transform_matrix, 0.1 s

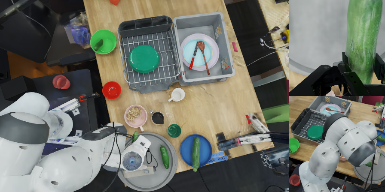R 379 -202 79, -1 0 -100, -100 5 1, 39. Camera 442 -86 1114, 3 15 -99, 98 -18 0
matrix: -0.048 -0.999 -0.005 0.379 -0.999 0.048 0.005 -0.202 -0.004 0.005 -1.000 0.079; gripper: 0.039

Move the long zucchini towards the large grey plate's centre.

matrix: -0.048 -0.999 -0.004 0.381 -0.999 0.048 0.001 -0.205 -0.001 0.004 -1.000 0.079; gripper: 0.000
